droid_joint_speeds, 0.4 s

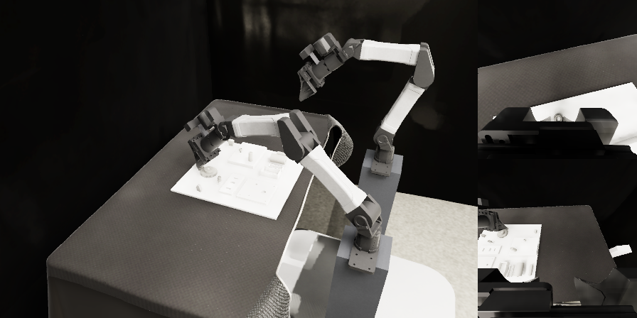R joints 0 72 71 -42 0 1, 331 -251 218, 73 0 -68, -1 -100 -1, 74. L joints -14 146 128 -27 0 0, 613 93 32, 69 -17 -71, -24 -97 0, 27. Camera 22 1153 819, 33 -78 -53, -92 -39 0

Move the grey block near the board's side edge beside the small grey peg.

[0.00, 0.00, 0.00, 0.00, 0.00, 0.00, 0.00, 0.03, -0.16, 0.05, -0.22, 0.02, 0.03, 0.64]
